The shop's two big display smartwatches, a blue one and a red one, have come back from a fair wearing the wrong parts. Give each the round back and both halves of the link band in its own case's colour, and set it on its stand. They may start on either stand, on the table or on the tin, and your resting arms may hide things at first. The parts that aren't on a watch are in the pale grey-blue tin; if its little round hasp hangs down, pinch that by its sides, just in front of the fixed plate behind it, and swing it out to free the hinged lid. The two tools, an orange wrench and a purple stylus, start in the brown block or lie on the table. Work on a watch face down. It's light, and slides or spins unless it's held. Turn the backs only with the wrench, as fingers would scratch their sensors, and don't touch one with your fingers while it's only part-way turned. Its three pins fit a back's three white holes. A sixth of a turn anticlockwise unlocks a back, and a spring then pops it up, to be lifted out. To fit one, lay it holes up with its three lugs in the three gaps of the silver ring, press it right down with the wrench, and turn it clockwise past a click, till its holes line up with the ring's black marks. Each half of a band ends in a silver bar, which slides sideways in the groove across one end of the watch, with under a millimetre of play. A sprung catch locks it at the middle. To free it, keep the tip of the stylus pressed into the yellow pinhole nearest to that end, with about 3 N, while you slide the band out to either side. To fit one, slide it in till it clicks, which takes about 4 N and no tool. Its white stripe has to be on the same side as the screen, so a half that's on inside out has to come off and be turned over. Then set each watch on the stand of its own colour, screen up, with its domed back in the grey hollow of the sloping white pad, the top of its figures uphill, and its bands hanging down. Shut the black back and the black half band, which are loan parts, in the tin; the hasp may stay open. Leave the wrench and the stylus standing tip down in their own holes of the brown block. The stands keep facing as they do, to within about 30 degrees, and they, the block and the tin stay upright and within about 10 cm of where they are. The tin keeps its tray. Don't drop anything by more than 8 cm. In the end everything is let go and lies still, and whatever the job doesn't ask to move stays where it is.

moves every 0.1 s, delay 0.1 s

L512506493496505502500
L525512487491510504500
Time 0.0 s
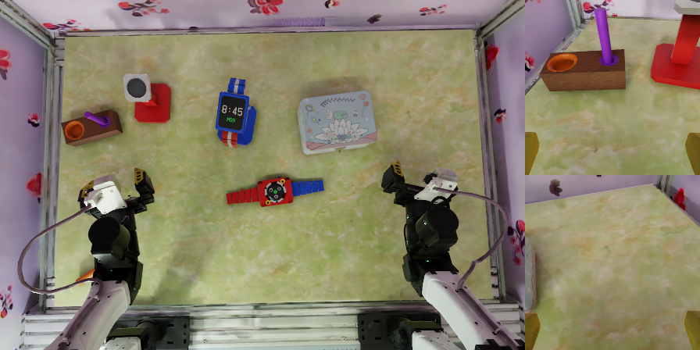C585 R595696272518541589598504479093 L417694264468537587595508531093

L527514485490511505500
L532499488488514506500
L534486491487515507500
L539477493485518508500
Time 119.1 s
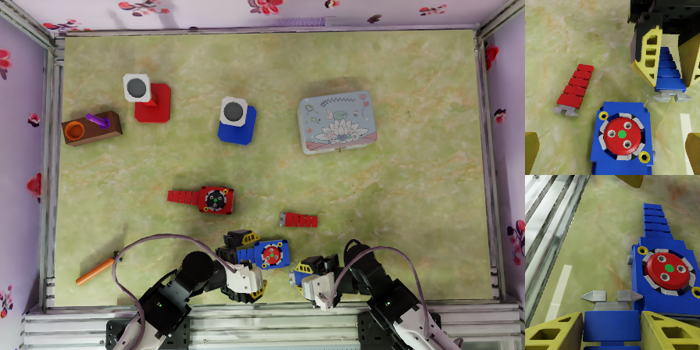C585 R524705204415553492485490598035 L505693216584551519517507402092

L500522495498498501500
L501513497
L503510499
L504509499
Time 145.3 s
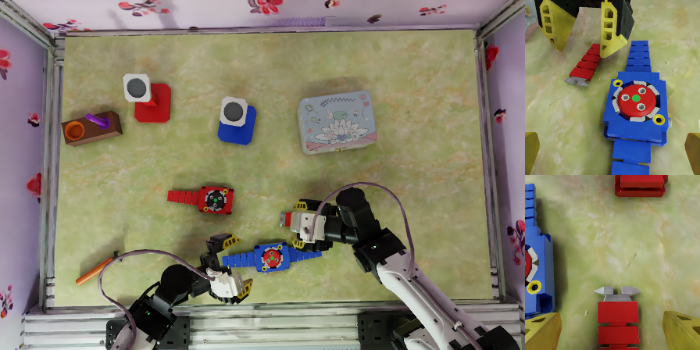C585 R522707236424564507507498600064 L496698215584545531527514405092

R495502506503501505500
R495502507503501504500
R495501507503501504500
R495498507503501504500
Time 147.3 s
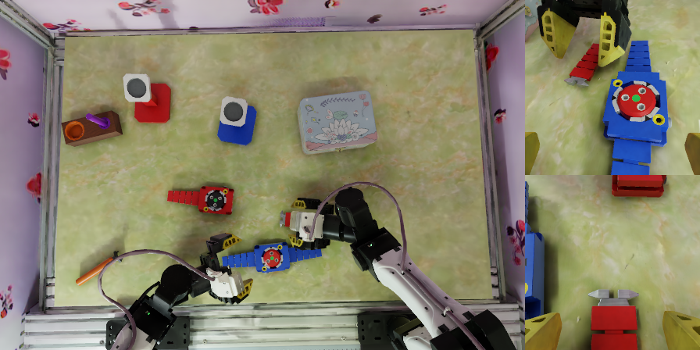C585 R520710237421561508508496600062 L496698215584545531527514405092

R497510501497500498495
R496508501
R496504502499499499500
R497505502
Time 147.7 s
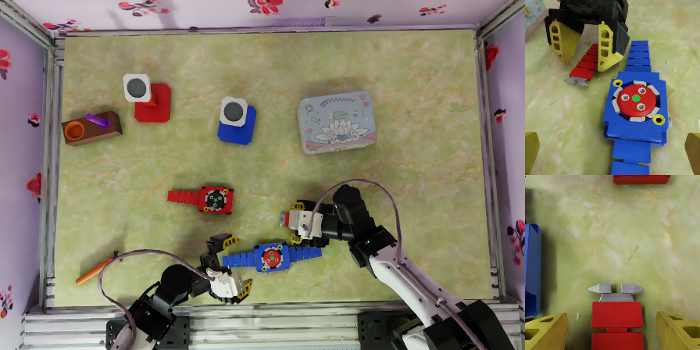C585 R521713237422563506508500600055 L496698215584545531527514405092

R497505502499500499500
R497507500
R497507501498499499500
R497504502
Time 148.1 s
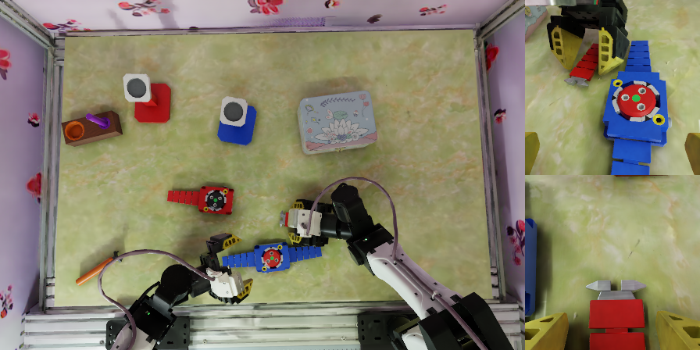C585 R520715237423563505508501600055 L496698215584545531527514405092

R498504500
R500504497
R500504497
R500504496
R500504496
R501504497
R501504497
R501504497
R501504497
R501504497
R501504497
R502504497
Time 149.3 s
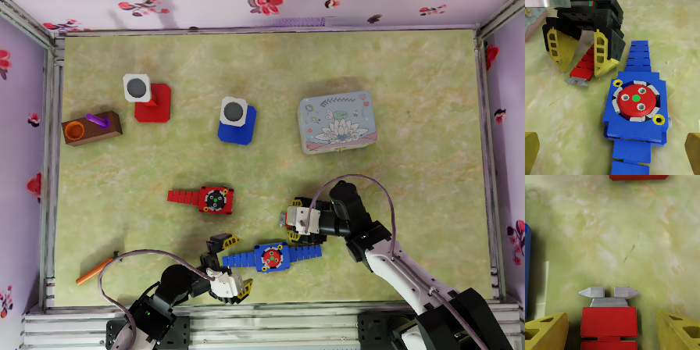C585 R519715238422563505507501600055 L496698215584545531527514405092

R501504497499500498466
R501503498500500498466
R501503498499501498482
R502503498499501499486
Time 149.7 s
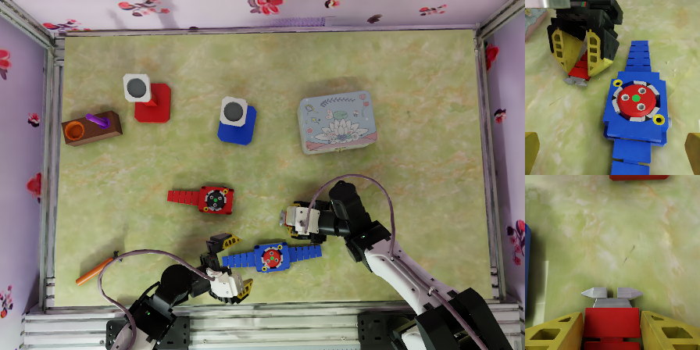C585 R519715238422563505507501600035 L496698215584545531527514405092

R502503498499501499486
R502503498500501499486
R502503498
R502503498
R502503498
R502503498
R502495498502501500490
R502486498504501501490
R502478498506501502490
R502470499508500504490
R500471502508500505490
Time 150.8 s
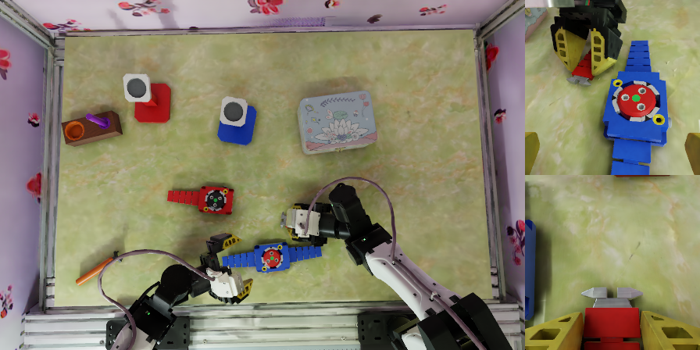C585 R520715236424565505507501600035 L496698215584545531527514405092

R497472507509500506490
R496477508508500506490
R496479507507499506490
R495478507507499506490
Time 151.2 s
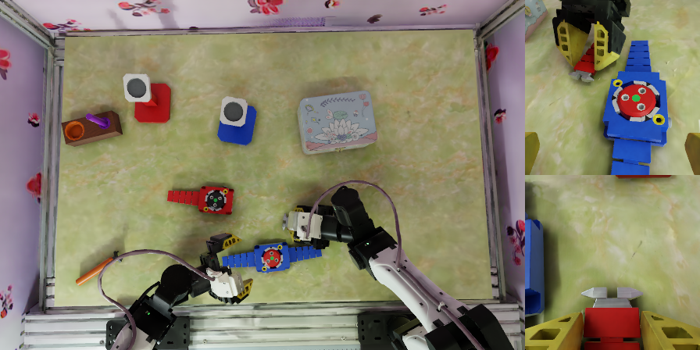C585 R521713236425565506508500600035 L496698215584545531527514405092

R495478507507499507490
R495479507507499506490
R496485505505499506490
R496490504503499505490
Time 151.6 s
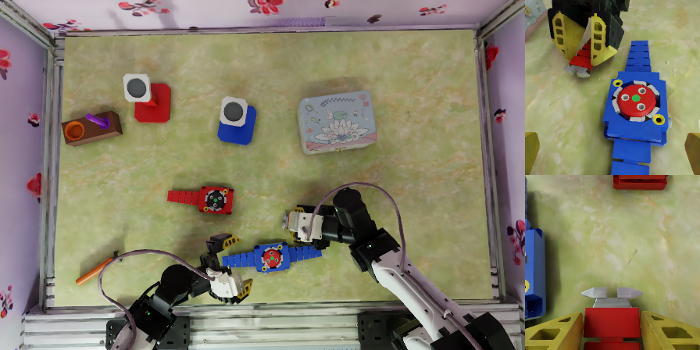C585 R521710237423563509508496600035 L496698215584545531527514405092

R497494503502499503490
R498496502
R499497502
R499498502
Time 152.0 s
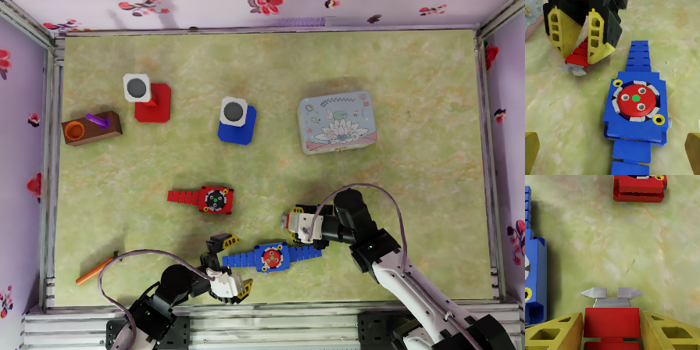C585 R520708237421561509507495600035 L496698215584545531527514405092

R500499502
R500499502
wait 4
R490497512 L492503503499503502500
R479495522 L483506506498507504500
R475495526500501500490 L482507506497509504500
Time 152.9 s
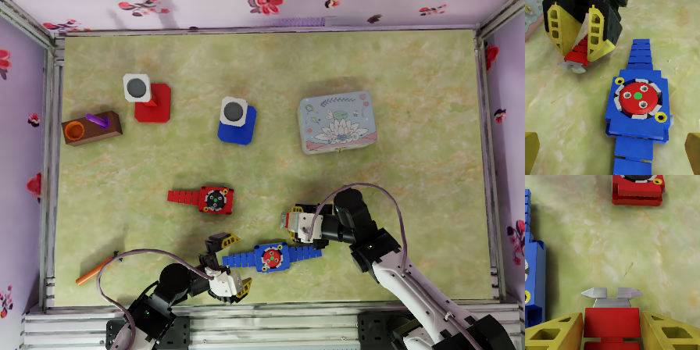C585 R518707239420560510507493600035 L494699217583546531528514405092

R475504523496502499490 L485503512497513504500
R477512516494502497490 L486500518497516503500
R476513519494503496490 L482499525497517503500
R481512515495503496490 L487498515498515502500
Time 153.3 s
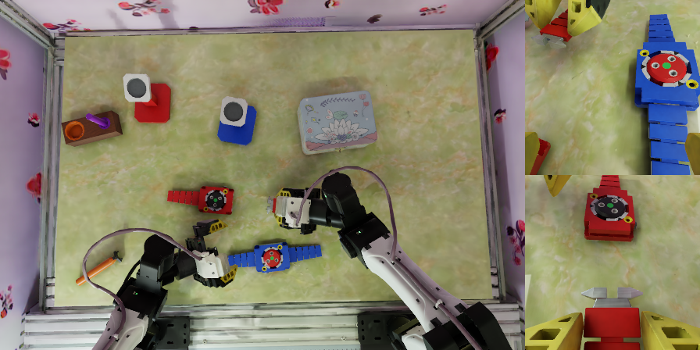C585 R510702247418556511507491599035 L486701225582551526523512404092

R481512516494503495490 L487500510497517501500
R481514516493503494490 L485501510495517501500
R476515520493503494490 L481501519494516502500
R483517513494503494490 L486499511495513501500
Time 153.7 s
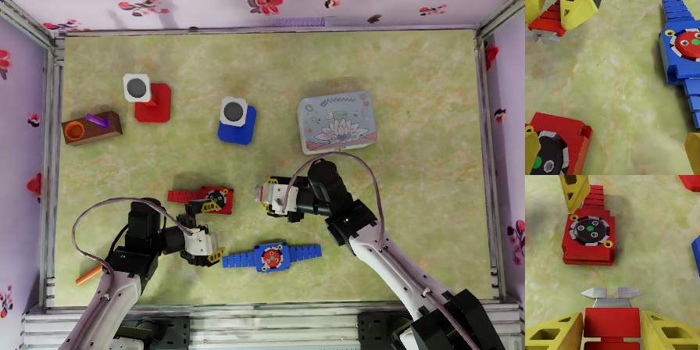C585 R502699254417555512508490599035 L479702236582555517513513402092

R483519511493503494490 L489499507494513500500
R484520511493503494490 L491501504492513500500
R482519514493503494490 L490501511492511499500
R484518512494503494490 L490499510493509499500
